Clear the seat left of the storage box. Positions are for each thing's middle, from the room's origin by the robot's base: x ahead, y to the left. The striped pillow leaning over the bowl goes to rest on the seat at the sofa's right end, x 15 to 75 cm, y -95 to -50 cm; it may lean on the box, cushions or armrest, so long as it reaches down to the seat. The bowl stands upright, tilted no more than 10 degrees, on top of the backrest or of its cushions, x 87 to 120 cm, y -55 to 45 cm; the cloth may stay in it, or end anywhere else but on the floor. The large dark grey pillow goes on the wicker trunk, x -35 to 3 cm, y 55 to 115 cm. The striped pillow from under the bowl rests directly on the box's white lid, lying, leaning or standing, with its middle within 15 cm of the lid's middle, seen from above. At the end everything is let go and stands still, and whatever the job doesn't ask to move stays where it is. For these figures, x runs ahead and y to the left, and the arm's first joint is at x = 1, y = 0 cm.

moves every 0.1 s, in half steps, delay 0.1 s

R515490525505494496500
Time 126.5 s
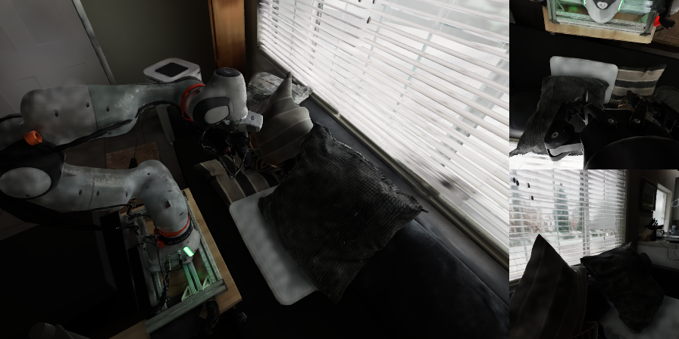C546 R485661413505600501443502582088e382584346

R532480549513488494500
R545472573518482491500
R539474564515484494500
R542472569515482496500
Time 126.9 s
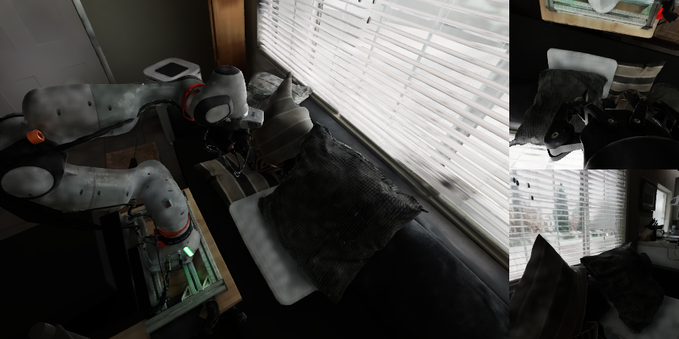C546 R489659420510599507439501579088e385582346

R548470576517480495500
R555466586521478494500
R545472571518482497500
R547472572518482497500
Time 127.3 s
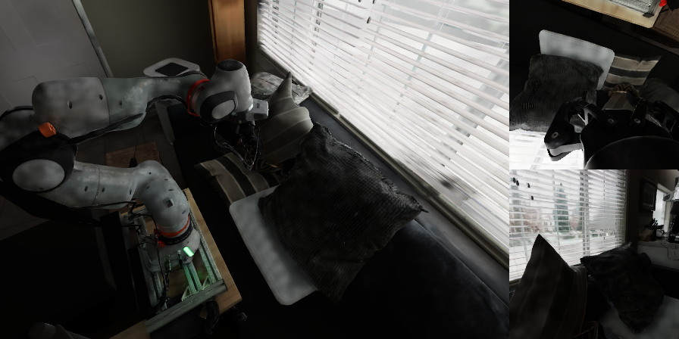C546 R495655429513598516432497574088e390579347

R551470577517480495500
R555464586521478492500
R545472573515482496500
R546472574515482496500
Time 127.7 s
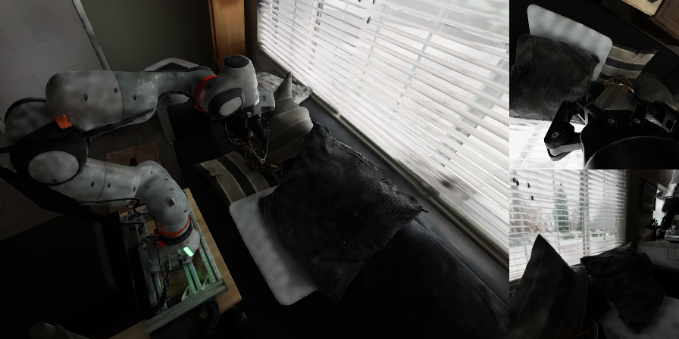C546 R501651439515596525426494567088e397575348

R549472580517480495500
R554468589521478492500
R545476573515482496500
R546478576515482494500
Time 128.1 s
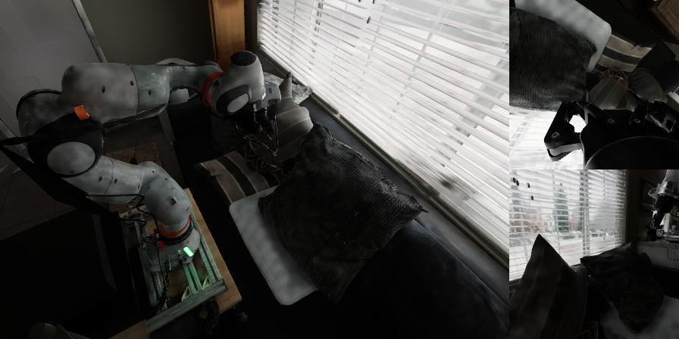C546 R506648449516593534421492560088e404572351

R550478582517482493500
R553474593519480493500
R544480575515484494500
R547482578515482494500
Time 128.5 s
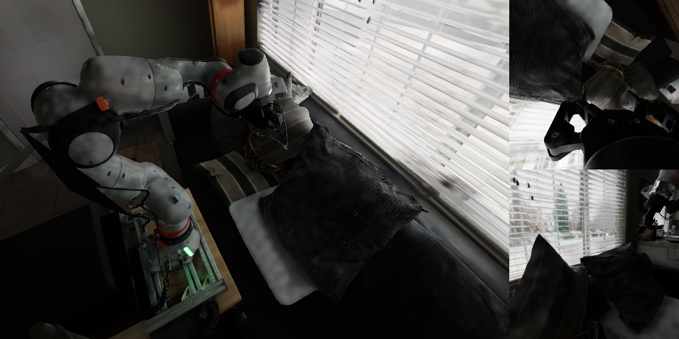C546 R512646459517589542416491553088e412570355

R548482584516482491500
R552478596518480491500
R543484579515484494500
R544486583512484492500
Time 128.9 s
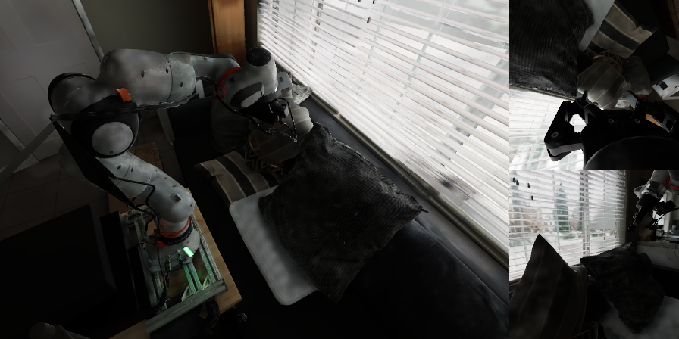C546 R517644470516585550412490546088e419568360

R547486587514484492500
R550484598516482491500
R543488579514486492500
R546490583512486492500
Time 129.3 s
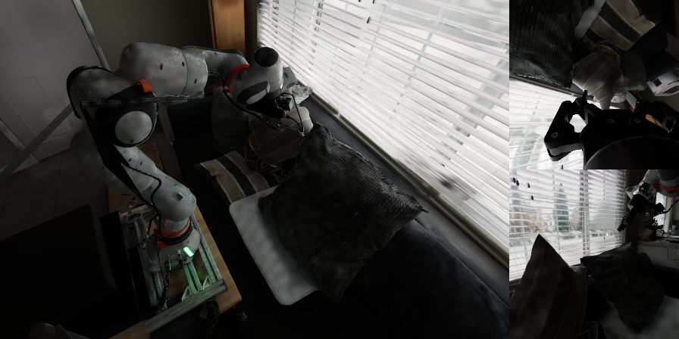C546 R521642481515581556408490539088e426567366

R546490589514486490500
R549488601516484489500
R542490584512488490500
R545494585512488490500
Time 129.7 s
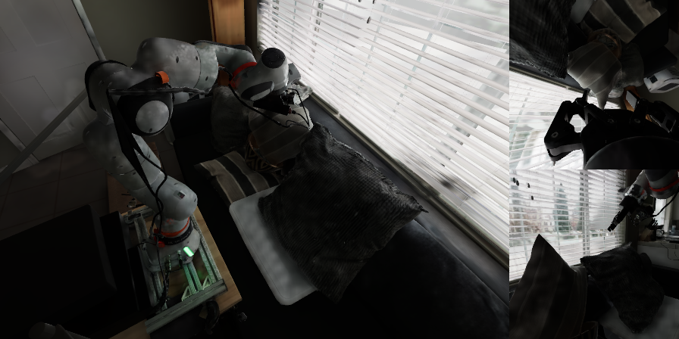C546 R525642492513577562406490532088e432567374

R546494591514486490500
R547492601516484489500
R542492584512488490500
R545494587512488490500
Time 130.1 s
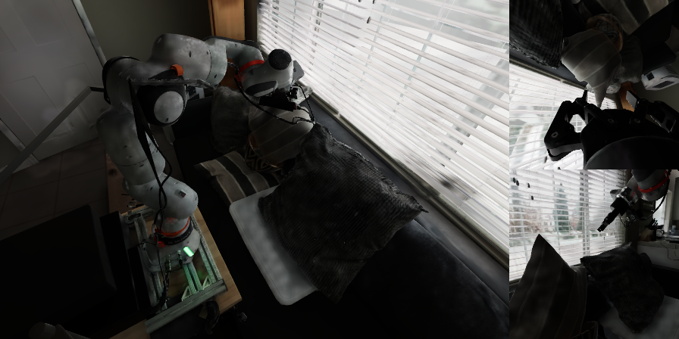C546 R529642503511573567404491525088e437569383

R544494591513488488500
R545494602515486487500
R540494584512488490500
R539496589512488490500
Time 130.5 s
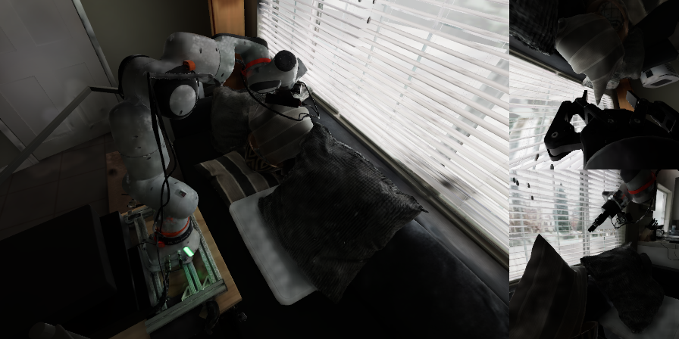C546 R533642514510569572402494520088e441571392

R539494595512486490500
R539492601514484492500
R532494586512486492500
R532494578513488494500
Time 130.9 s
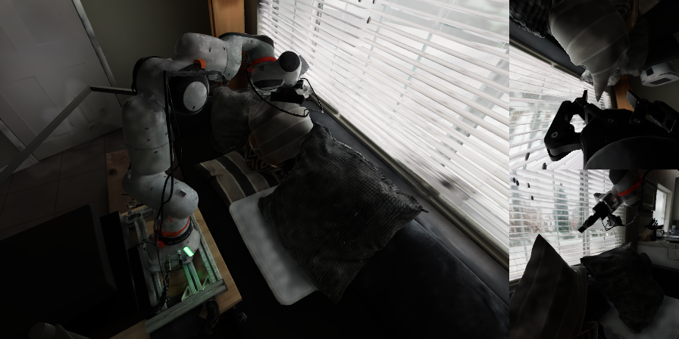C546 R536643526509565576401497515088e446575400

R531494568511488495500
R527490561511488495500
R526488555509488495500
R524488547509490495500
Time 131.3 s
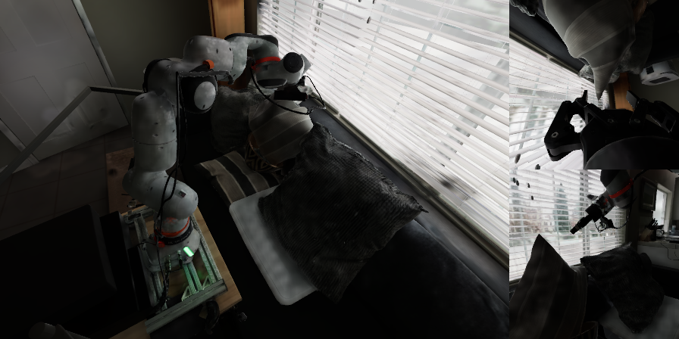C546 R539643533508562578401498511088e449579406

R520488540508490498500
R516490535508492498500
R515490533508492498500
R513490532508492498500
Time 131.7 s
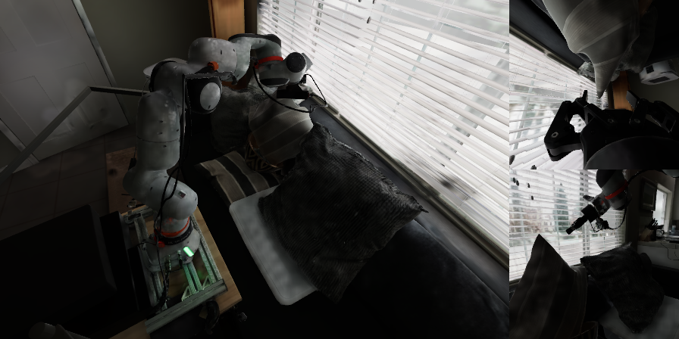C546 R541643538507560579400499509088e451581409

R513490532508492498500
R511490526506492498500
R510490520506494498500
R508488514506494498500
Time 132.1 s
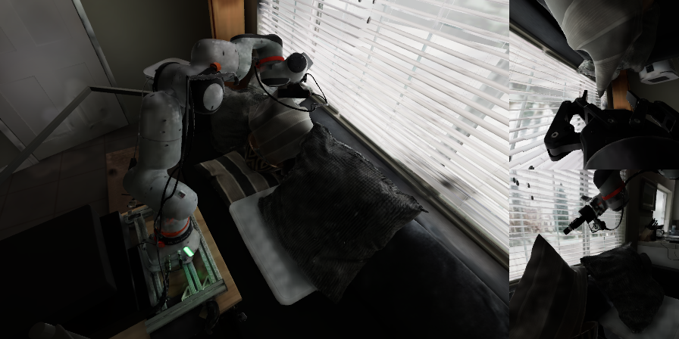C546 R542644540507560580400500508088e453583411

R507488510506494498500
R507488509504494501500
R505488509504494501500
R506492507
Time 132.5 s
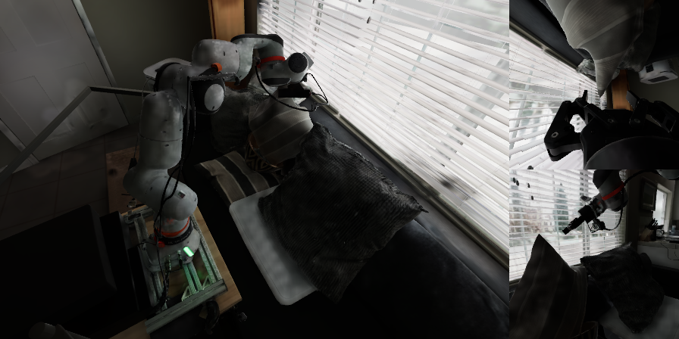C546 R542643541505559581400500507088e453583411

R504496505
R501500504
hold
hold
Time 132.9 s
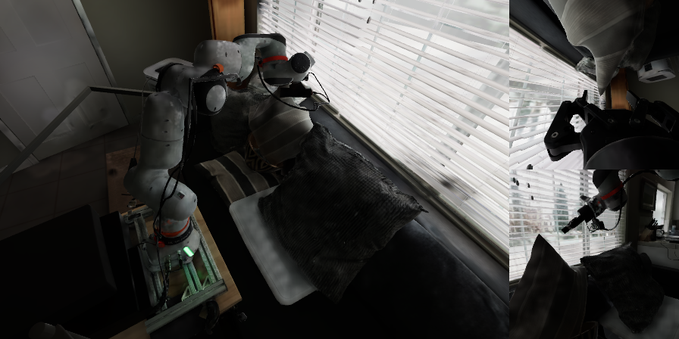C546 R543642542504558582400500505088e454584412

hold
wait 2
R500514516
R502528537
R504542553
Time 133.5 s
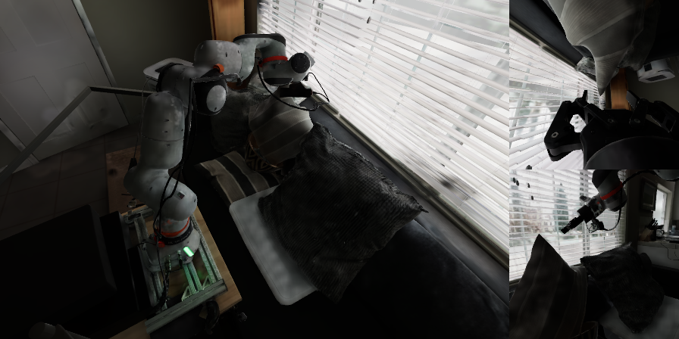C546 R542643543504558582400499505088e455585413

R508550566
R513550567499502498493
R515544562501504498493
R517534553501504498495
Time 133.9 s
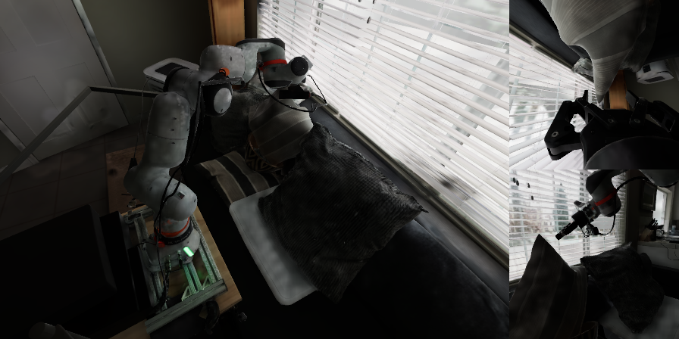C546 R542651551501558581400499502081e458590418

R515518539501506498500
R515512533501506496500
R514508529501508498500
R512508528501508498500
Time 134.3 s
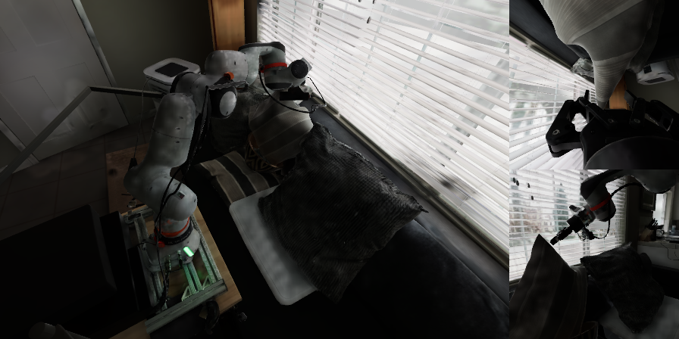C546 R543654555501558582400499502081e460595422

R509510526501508498500
R509512525499508498500
R509512525499508498500
R509510525499508498500
